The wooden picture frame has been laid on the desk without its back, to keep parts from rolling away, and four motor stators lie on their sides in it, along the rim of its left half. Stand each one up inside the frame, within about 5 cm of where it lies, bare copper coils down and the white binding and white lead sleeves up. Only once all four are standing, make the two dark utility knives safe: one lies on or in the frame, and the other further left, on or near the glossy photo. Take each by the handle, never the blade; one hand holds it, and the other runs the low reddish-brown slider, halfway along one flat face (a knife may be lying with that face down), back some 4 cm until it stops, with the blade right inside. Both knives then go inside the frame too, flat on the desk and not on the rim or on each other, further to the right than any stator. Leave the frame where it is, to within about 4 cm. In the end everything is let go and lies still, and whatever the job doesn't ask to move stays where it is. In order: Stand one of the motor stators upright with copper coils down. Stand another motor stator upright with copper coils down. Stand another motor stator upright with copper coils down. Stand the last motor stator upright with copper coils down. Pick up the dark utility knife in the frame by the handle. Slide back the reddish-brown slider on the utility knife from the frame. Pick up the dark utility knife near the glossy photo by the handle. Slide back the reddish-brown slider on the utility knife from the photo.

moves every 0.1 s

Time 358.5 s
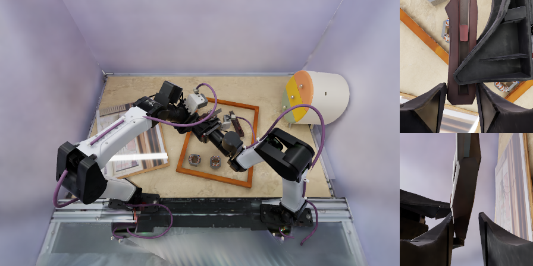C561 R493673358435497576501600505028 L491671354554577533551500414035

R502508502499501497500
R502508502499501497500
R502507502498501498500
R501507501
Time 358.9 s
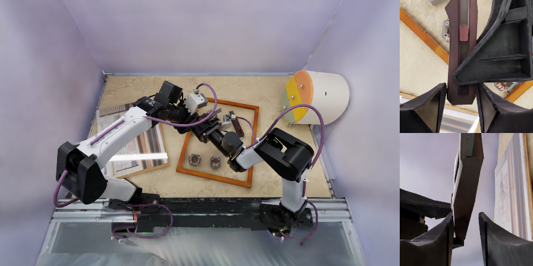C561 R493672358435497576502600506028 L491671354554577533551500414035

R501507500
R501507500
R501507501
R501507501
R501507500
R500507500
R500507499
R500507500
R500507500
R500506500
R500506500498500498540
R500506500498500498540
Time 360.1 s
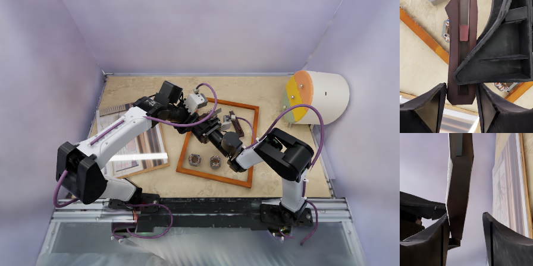C561 R493674359436498577503600504038 L491671354554577533551500414035

R500502499499500499534
R500490498503499503506
R500489498503499503500
R500487499503499503500
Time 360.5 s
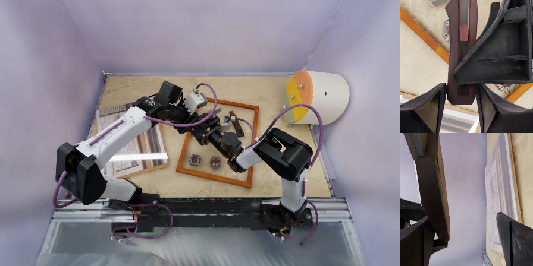C561 R494677359437503577506600501072 L491670354554577533551501414035

R499487498503499503500
R499488498503499503500
R505485502502499505500
R512482507501499507500
R520481511501499507500
R527480515501499507500
R524481511501499506500 L499502499
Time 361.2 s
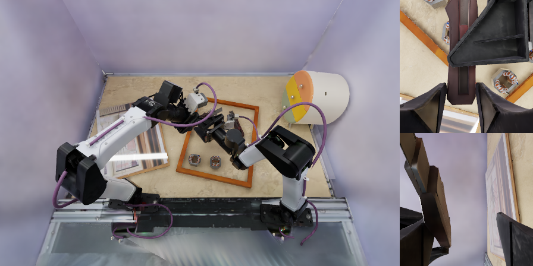C561 R499677363438503578505600500072 L491670354555576533551500414035

R520482507502498505500 L498502499
R514482502502497505500 L498502499
R512483501502496505500 L498502500
R513483502503497505500 L498502499
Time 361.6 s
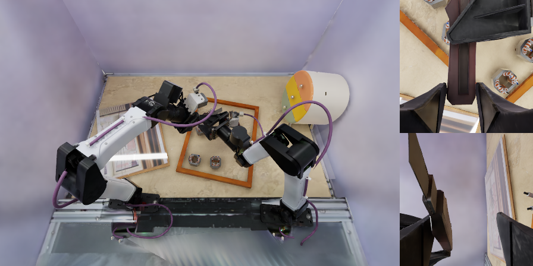C561 R504677366438504578504600499072 L491670354555576533551500414035

R510483501503497505500 L498502499
R508484500503498505500 L498502499
R507485499503498505500 L498502500
R508486500503498505500 L498502499
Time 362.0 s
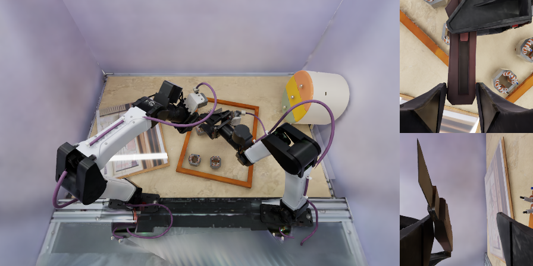C561 R505677367437504578504600499072 L491670354555576533551500414035

R509487501503498505500 L499502499
R508488501503498505500 L499502499
R506488499503498505500 L499502500
R503489497503498504500 L499501500
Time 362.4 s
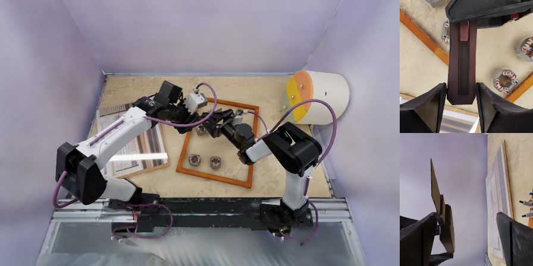C561 R508677368437502578504600500072 L491670354555577533551500414035

R502490496502498504500 L499501501
R502491497502498504500
R502491497502498504500
R502491497502498504500
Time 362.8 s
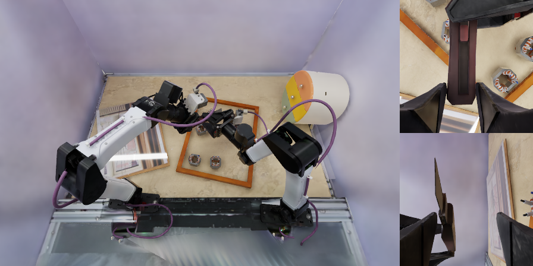C561 R508676368437502577503600500072 L491670354555577533551500414035

R502491498501499503500
R501493498
R500495499
R500495499
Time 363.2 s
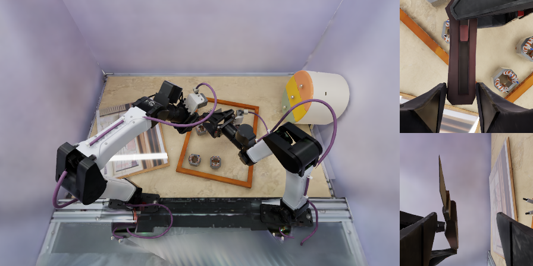C561 R508676367436500577501600500072 L491670354555577533551500414035

R500495500
R500495500
R500496500
R500496500
R500497500
R500498500
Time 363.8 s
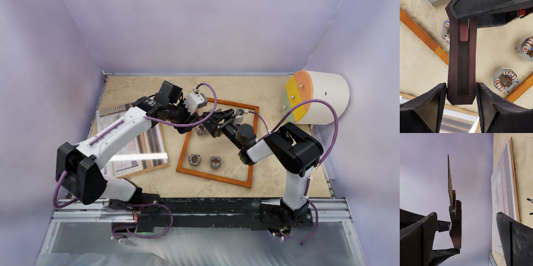C561 R508674367436499577500600501072 L491670354555577533551500414035

hold
hold
hold
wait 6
R500501500500500500460
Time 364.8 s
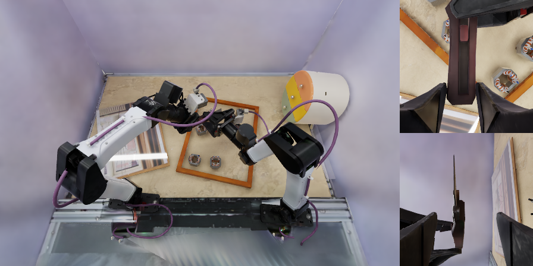C561 R508674367436499577500600501067 L491670354555577533551500414035

R500501500500500500460
R500502500500500500469
hold
hold
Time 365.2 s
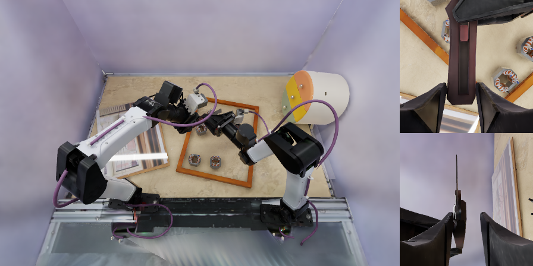C561 R508674367436499577500600501032 L491671354554577532551500414035

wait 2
R498502499
R497502499
R495502499
R495503499
R495504499
R493504499
R493504499
R493505499
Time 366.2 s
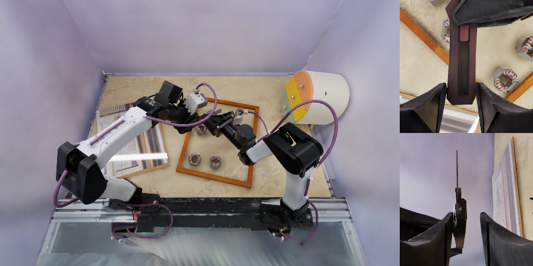C561 R507674367436499577500600501032 L491671354554577533551500414035

R493505499
R494505499
R494505499
R494505499
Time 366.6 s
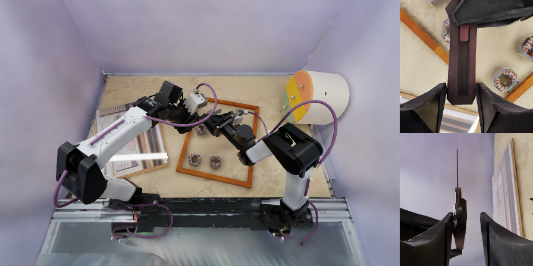C561 R507674367437499578500600501032 L491671354554577533551500414035

R494505499
R494505498
R494505499
R495504499
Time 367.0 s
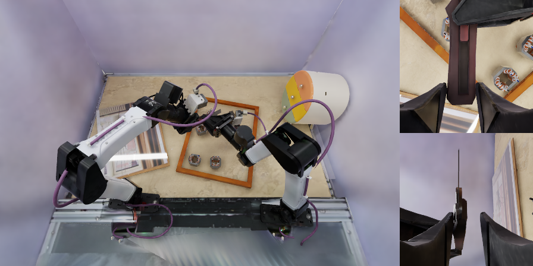C561 R507674367437498578499600502032 L490671354554578532551500414035

R496503500 L502498501
R497502501 L503498502
R497501501 L503497502
R498501501 L503497502
R498502500 L503497502
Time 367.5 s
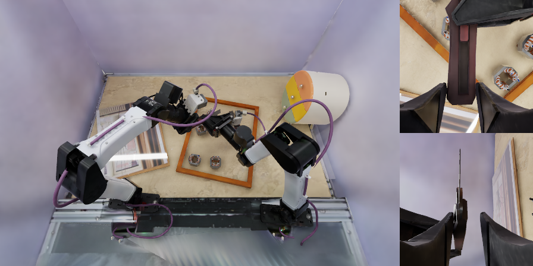C561 R506675367437498578499600502032 L490671354553578532552500414035

R498501500 L503498501
L503498501
L503498501
R499502499 L503498501
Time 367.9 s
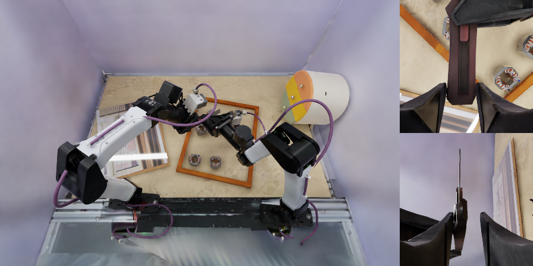C561 R506675367437498578499600502032 L490671354553578533552500415035

R499502499 L503498501
R499502499 L503498500
R499502499 L503498500
R498502498 L503498500
R497503498 L503498500
R496504497 L503498500
R495504496 L503498500
R494505495 L503498500
R493505495 L503499500
R492505494 L503499500
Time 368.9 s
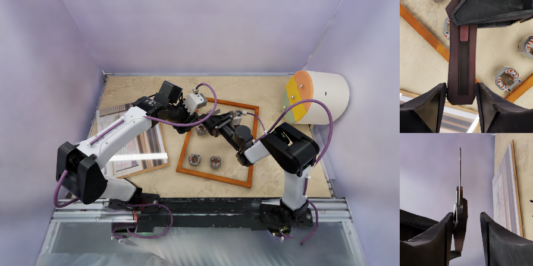C561 R506675367438498579499600502032 L490671354553578533552501415035

R491505493 L503499499
R492505493 L503499499
R492505493500497499500 L503499499
R492505493500496499500 L503499499
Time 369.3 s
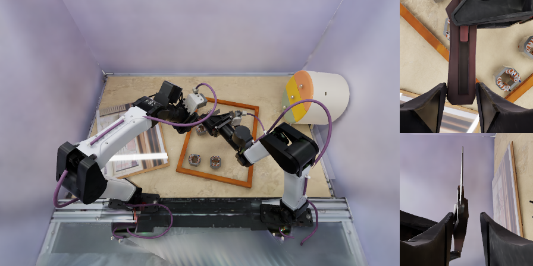C561 R506675368440498580499600502032 L490671355553578533552501415035

R492505493500496499500 L503499499
R492504492500496499500 L502499499
R492504492500496499500 L502499499
R494503493499496499500 L502499499
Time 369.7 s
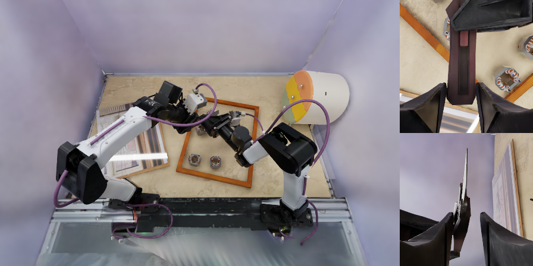C561 R505675367439498579499600502032 L490671354553578533552501415035

R497503495 L502498500
R499502497 L502498500
R500502498 L501498500
R500503498 L501498500
R500502498 L501498500
R499502498 L501498500
R500502498
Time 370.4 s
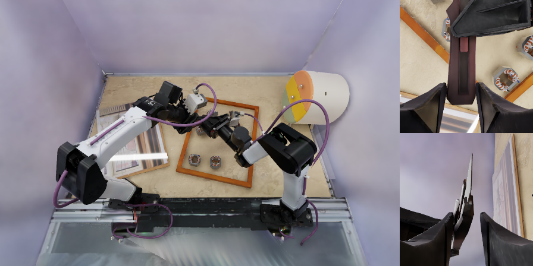C561 R503675366436498577499600502032 L491671354554578532551500414035

R501502500
R502502502
R503502502
R503502502
R501502501
R499502500
R497502499
R495502497
R493502496
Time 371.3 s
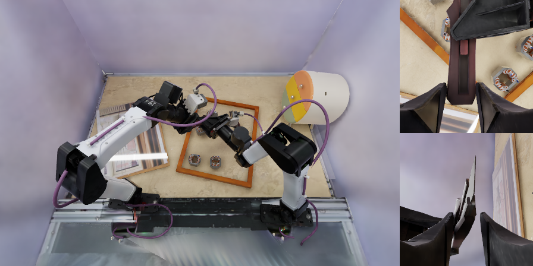C561 R503675365436498576499600502032 L491671354554578532551500414035

R491502494
R489502493
R489501493
R490501494 L499499502
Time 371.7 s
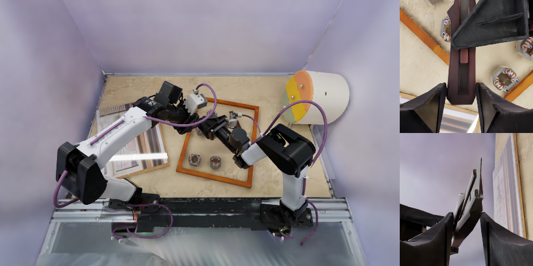C561 R501675363436498576499600502032 L491671354554578532551499414035

R489501494 L499499502
R492501495 L499499502
R491502495 L499499502
R491503495 L499499502
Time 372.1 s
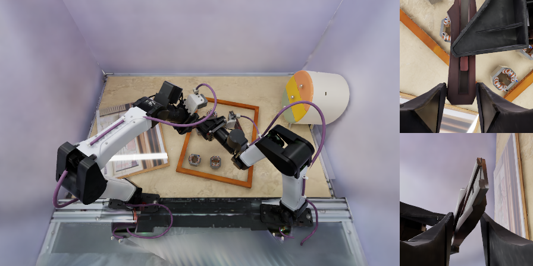C561 R499675362436498577499600502032 L491671354554578532551499414035

R490503495 L499499502
R488503493 L499499502
R488503493 L500499502
R491504495 L500500502
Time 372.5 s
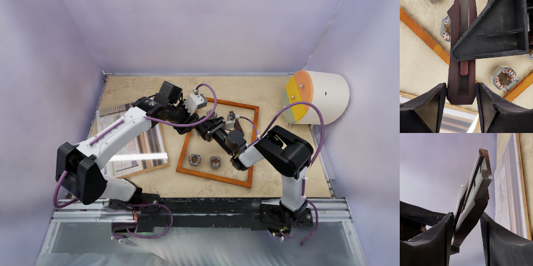C561 R498675362437498578499600502032 L491671354554578532551500414035

R492504496 L500500502
R492504496 L500499502
R492504495 L500500502
R492504496 L500499502
R493504496 L500499502
R492504496 L500500502
R492504495 L500500502
R492504495 L500499502
R493504496 L500500502
R493504496 L500500502
R492504495
R497501498500499499508
R501499500501499499508
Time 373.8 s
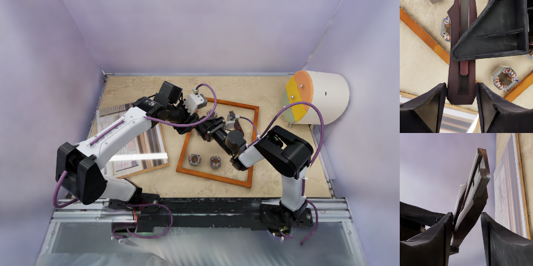C561 R498675362437498578499600501036 L491671354554578532551500414035

R507498501501499499538
R512497500501499500533
R516496489502498501524 L499502499
R518491476503497502500 L495507495497500503490
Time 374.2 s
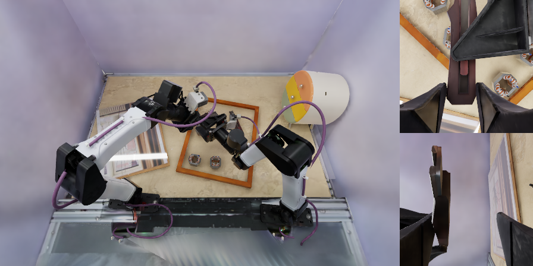C561 R501677363438501578501600500072 L493669355558574533549500413035

R522486466503498502500 L493508495497499504490
R523481461503499502500 L490508500498497505490
R531482467501503500500 L492506509502489505490
R539482475499509499500 L497505514505483505490
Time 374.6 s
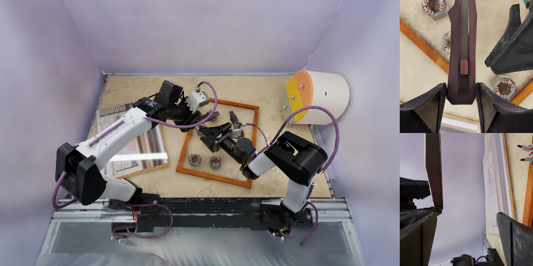C561 R505679349432507573507600496073 L495667357559572538551503414036

R540480495500515500500 L497509505501484505490
R548470507503519503500 L506518488496484504490
R553468512505521504500 L513526476493483504490
R559471512504522504500 L516532470491482504490
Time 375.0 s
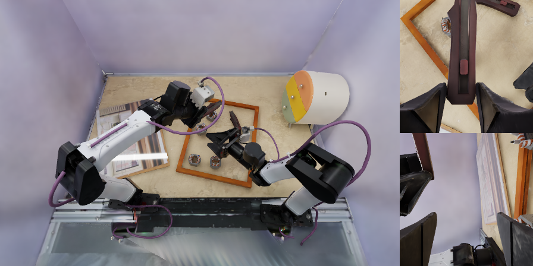C561 R513676343434512574510599493073 L502663360556565551562508422035

R562469515505523505500 L516539464489482505490
R561467515505523505500 L514544464489480506490
R562470514505523505500 L514548465489479507490
R550477514504520504500 L504548472489483509490
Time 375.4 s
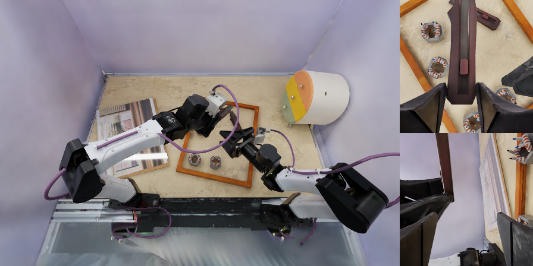C561 R525671342441511580509599494073 L512664352555562556570503428036

R550480513504520504500 L502550473489482510490
R551483512503520504500 L501550473491481510490
R559482510503521504500 L507551469492480511490
R562475509505521505500 L513552464493481510490
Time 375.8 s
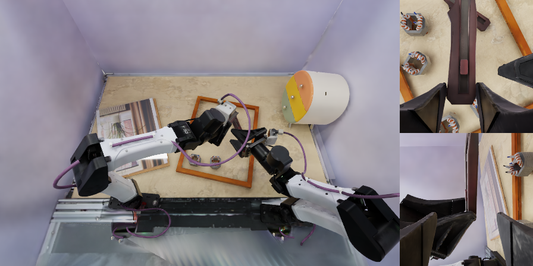C561 R537666342450509586508600494073 L522672344549563560578499438035

R560475508505521505500 L512549468495480509490
R558482506503520504500 L511541474498478508490
R557488505501520503500 L511537478500478506490
R559490505500521503500 L510539478500479506490
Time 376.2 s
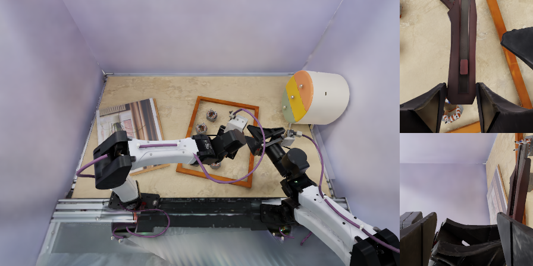C561 R550660342460505592505600497073 L534679335542564565586495449035

R559490505500522503500 L506543478500480507490
R554486506503522504500 L502548478500481507490
R550480507506521504500 L500550479501482507490
R546474507509520505500 L497550480501483508490
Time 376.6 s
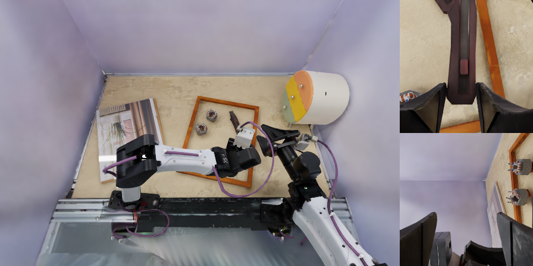C561 R562658342472505596505600496073 L544689328537562569591489460035

R538475508509518505500 L490541487501486509490
R529475507509515504500 L485538491501489511490
R521476506508512504500 L479536493502492513490
R521477506508511504500 L479537493502494514490
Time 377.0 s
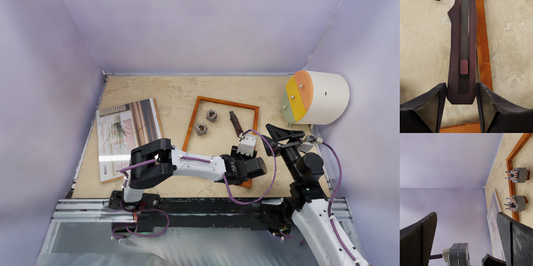C561 R566658342476505597504600496073 L548694325535562570593485467035

R520475506509511504500 L478539492502496516490
R521472506510512504500 L476537492501497516490
R519473506510511504500 L474532495502497516490
R515474505510510504500 L472529498502497516490
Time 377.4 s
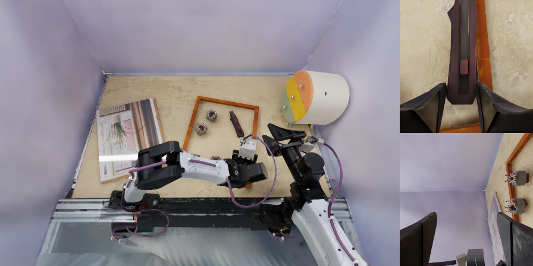C561 R568657342480505598503600496073 L550700323534563570594485468035

R513478505509508503500 L471529498502497516490
R509482503507505502500 L469531498503498517490
R504488502505503501500 L467532498503498518490
R502494501 L466532498503498518490
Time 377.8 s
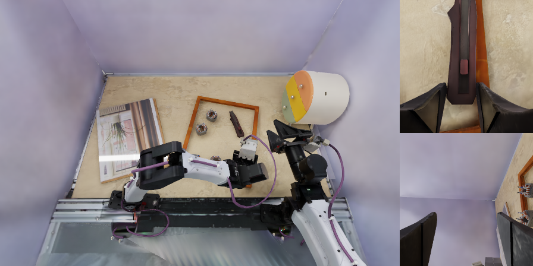C561 R571652343486496599500600504073 L552701323535562570593483468035

L464531498502498519490
R498502500 L463531497502498520490
R497503500 L462530497502498520490
R497503500 L462530497502498520490
R497503500 L462529497502498520490
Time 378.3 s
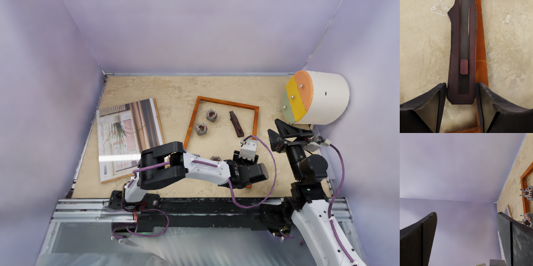C561 R571651343487495599500600505073 L552702323535562570593483468035

R498503500 L462529497502498520490
R498504500 L462528497502498519490
R498504500 L465524497501498518490
R499503500 L471516498500499515490
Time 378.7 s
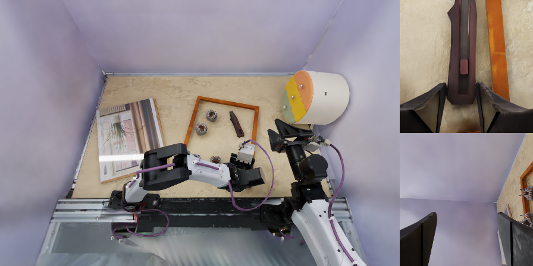C561 R571651343487495599500600505073 L547708323528564572595492469035

R499503500 L480508500500499511490
R499503499 L486503500500500507490
R499502500 L490501500500500505490
R499502500 L494500500
